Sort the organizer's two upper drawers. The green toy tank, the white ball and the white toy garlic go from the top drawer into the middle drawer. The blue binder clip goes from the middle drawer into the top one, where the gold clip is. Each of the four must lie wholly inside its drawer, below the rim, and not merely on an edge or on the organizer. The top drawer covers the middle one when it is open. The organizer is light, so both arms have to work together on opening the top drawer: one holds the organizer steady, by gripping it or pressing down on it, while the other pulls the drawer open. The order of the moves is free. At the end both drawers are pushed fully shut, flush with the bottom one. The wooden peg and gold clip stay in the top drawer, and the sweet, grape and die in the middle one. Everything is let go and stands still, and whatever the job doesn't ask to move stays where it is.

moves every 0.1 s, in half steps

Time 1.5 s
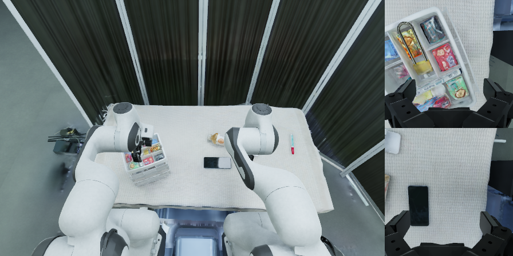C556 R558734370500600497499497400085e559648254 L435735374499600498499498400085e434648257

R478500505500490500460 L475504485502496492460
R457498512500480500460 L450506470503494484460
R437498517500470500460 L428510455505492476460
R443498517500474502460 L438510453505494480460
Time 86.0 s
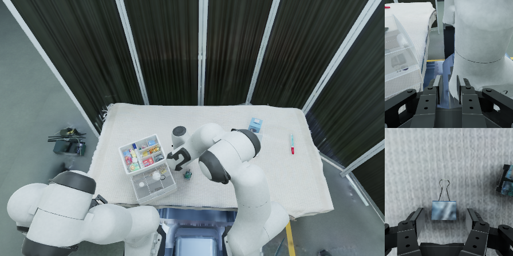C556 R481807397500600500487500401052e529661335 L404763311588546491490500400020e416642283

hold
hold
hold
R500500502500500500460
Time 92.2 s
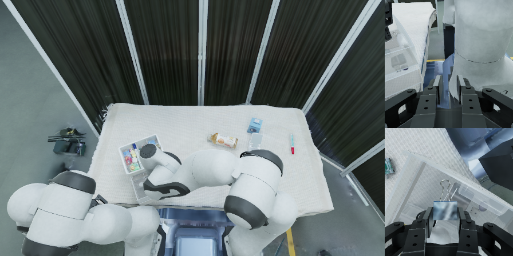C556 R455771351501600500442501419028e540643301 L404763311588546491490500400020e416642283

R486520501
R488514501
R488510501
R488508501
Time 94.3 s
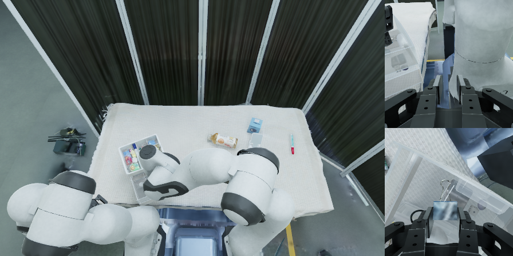C556 R453774351500600500442500419031e538644303 L404763311588546491490500400020e416642283

R502500500500500500515
R502500500500500500509
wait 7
R502474500
R502450500
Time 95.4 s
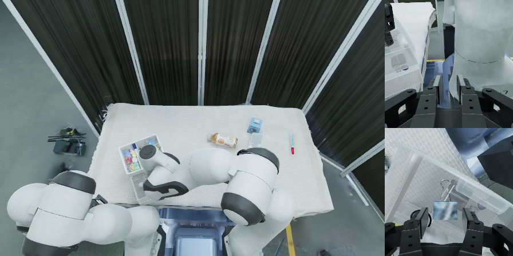C556 R453773351500600500442500419043e539644303 L404763311588546491490500400020e416642283

R502414500500498500500
R502382498500494500500
R502388494500478502500
R504406490498462502500
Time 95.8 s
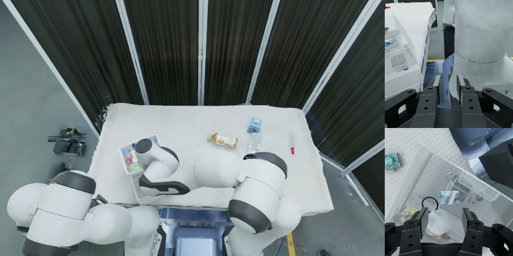C556 R453760353502600501446502416043e542642298 L404763311588546491490500400020e416642283

R503434488496452504517
R501454488494448502517
R498470494494446502517
R494476498494444502505
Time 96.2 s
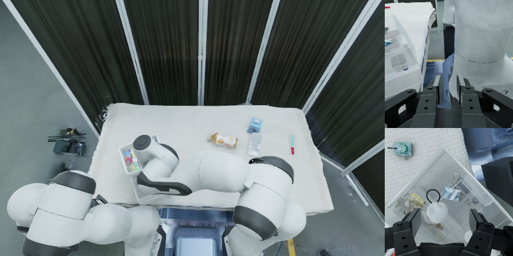C556 R453754353502600502469503405060e545642295 L404763311588546491490500400020e416642283

R494482496494444502500
R496486490494444502500
R499490484494444502500
R501490480494444502500
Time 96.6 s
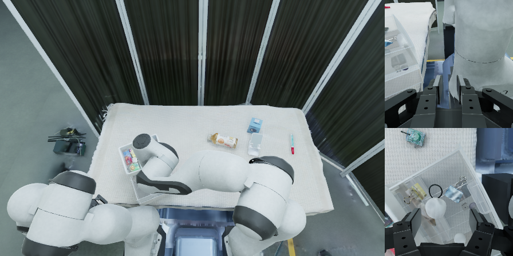C556 R453753353502600502493502400060e545642295 L404763311588546491490500400020e416642283

R503490474494444502500
R504490468494444502500
R504490466494444502500
R506490466494444502500
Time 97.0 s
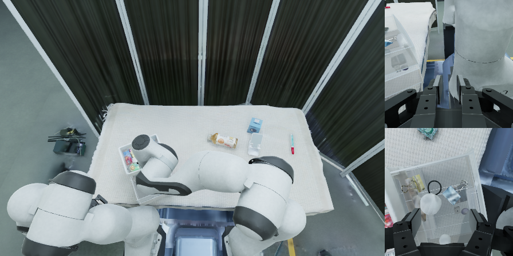C556 R453753352502600502524501403060e545642295 L404763311588546491490500400020e416642283

R509488472494444504500
R509488478494444504500
R507488484496444504500
R505490488496444504500
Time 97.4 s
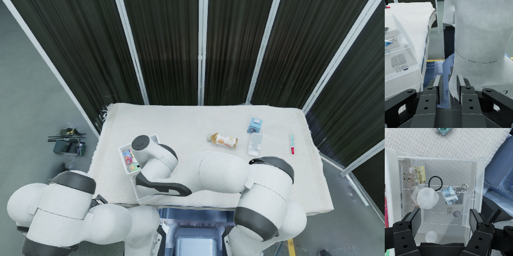C556 R453753351502600501549500413060e545641294 L404763311588546491490500400020e416642283

R504490490496444504500
R502490492496444504500
R498490494496444504500
R496490498496444504500
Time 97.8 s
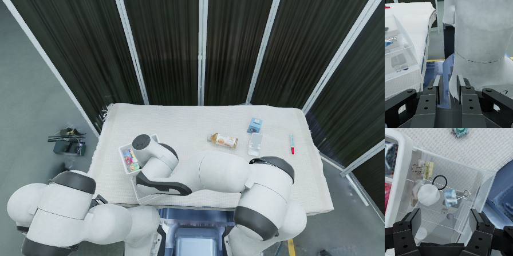C556 R453753352502600501571500430060e545641295 L404763311588546491490500400020e416642283

R492490502496442504500
R488490507496442504500
R484492509496442502500
R481494511496444502500
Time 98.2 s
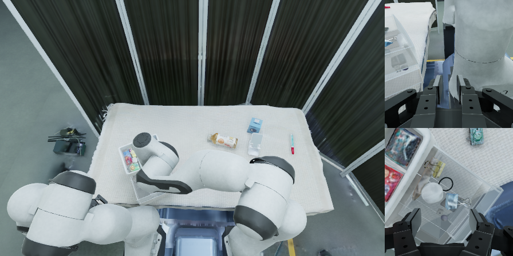C556 R453752354501600502588500452060e545641295 L404763311588546491490500400020e416642283

R479498511496442502500
R481500511496442500500
R481502511496442500500
R483502511496442500500
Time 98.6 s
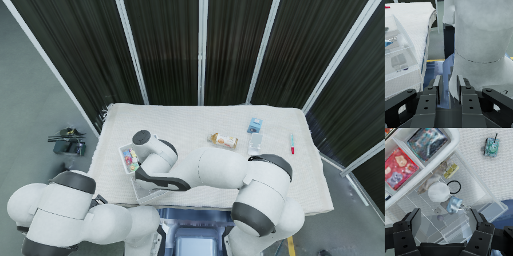C556 R451752356500600501597500477060e544642297 L404763311588546491490500400020e416642283

R483504511496442500500
R485504513498442500500
R485510513498444500500
R485514513498450500500
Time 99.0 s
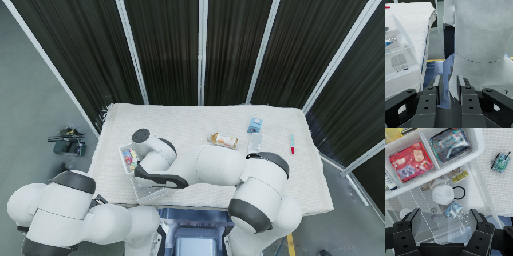C556 R450753358500600500600500504060e543642299 L404763311588546491490500400020e416642283

R487518511498456500500
R486520509500462500500
R486520507500464502500
R488518505500466502500
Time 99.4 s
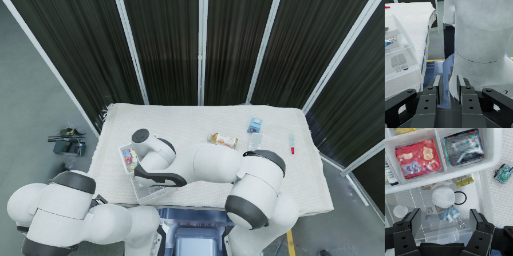C556 R450756359501600499598499521060e541643301 L404763311588546491490500400020e416642283

R488518505500466502500
R490512504502476502500
R490508504502484504500
R490502502502488504500
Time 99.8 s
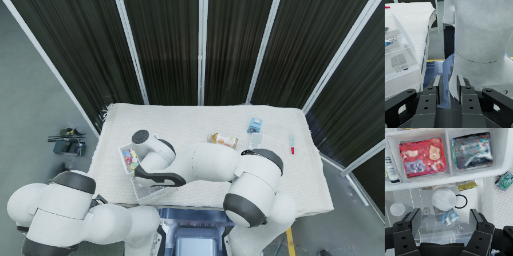C556 R450758359501600499595499530060e540643302 L404763311588546491490500400020e416642283

R490500500500490504500
R492500500500492502500
R492500500500492502500
R492500500500494502500
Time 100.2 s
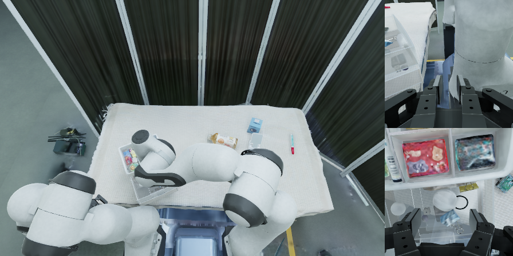C556 R449758359501600500595499532060e540643302 L404763311588546491490500400020e416642283

R494500500
R496502500
hold
hold
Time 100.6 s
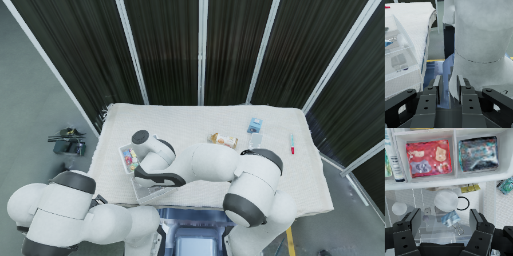C556 R449758359500600500594500534060e540643302 L404763311588546491490500400020e416642283

hold
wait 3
R500516498500512500500
R502534498500522500500
R502550498500522500500
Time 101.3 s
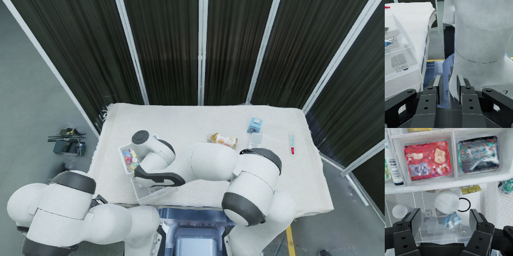C556 R448760360500600500595500530060e539644303 L404763311588546491490500400020e416642283

R506558496500516500500
R508556496500510500500
R510548496502508498500
R510536496502508498500
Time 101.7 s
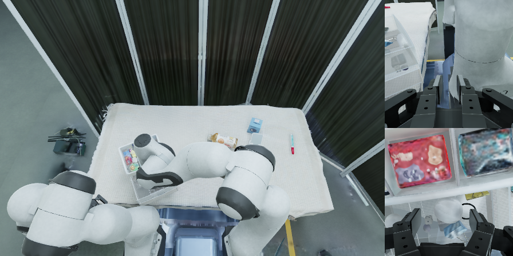C556 R448768359500600498596501527060e536645307 L404763311588546491490500400020e416642283

R510528498504506498500
R508522498504506500500
R510514498504506500500
R510514498504506498500
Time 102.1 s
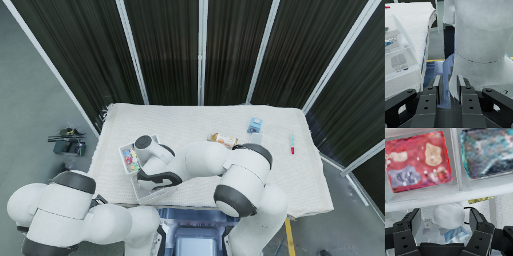C556 R448771359499600498596501527060e534646308 L404763311588546491490500400020e416642283

R512516497504506498500
R510520498504506498500
R510518498504504498500
R510514498504504498500
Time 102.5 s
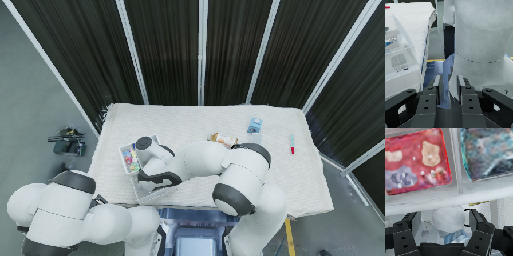C556 R448773359499600498596501526060e534647309 L404763311588546491490500400020e416642283

R510508498504506498500
R510502498504506498500
R510500498506506498500
R510500498506504500500
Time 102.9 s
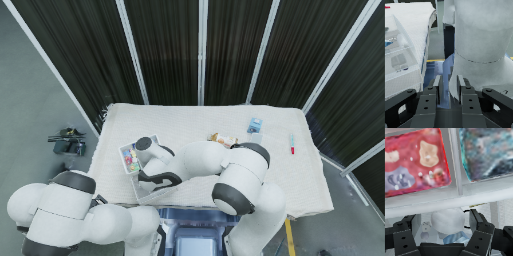C556 R448774359500600499597500526060e533647310 L404763311588546491490500400020e416642283

R510500496
R510500496
R508496498
R506492498
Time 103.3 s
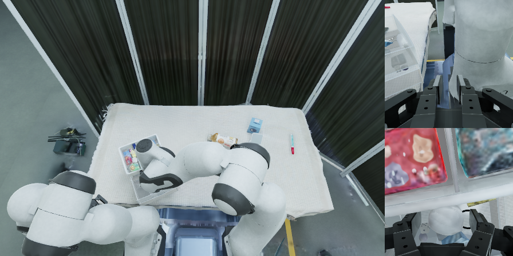C556 R449775359500600500597500525060e533647309 L404763311588546491490500400020e416642283

R504490500
R502492500
R502496500
hold
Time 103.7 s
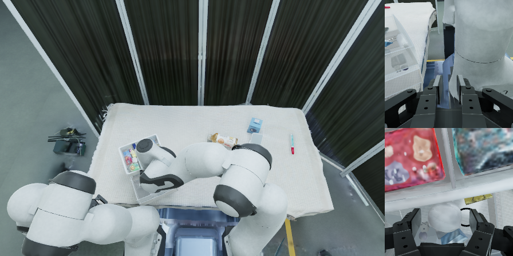C556 R449774359500600501597500525060e534646308 L404763311588546491490500400020e416642283

hold
hold
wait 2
R498502500498500498460
R498502500498500498460
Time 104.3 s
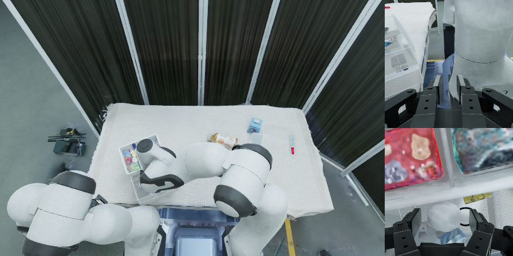C556 R449774359500600500597500525052e534646308 L404763311588546491490500400020e416642283

R498502500498500498460
R498502500498500498460
R498502500498500498470
R498502500498500498471
